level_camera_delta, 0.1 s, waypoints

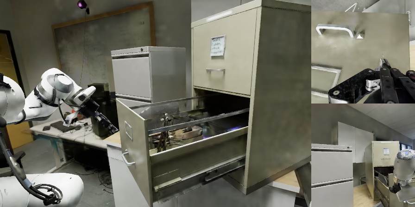R -200 286 712, 66 74 6, -30 20 93, 0. Camera 589, -1 24 97, 100 5 0

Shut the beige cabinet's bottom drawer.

R525500512500499499500
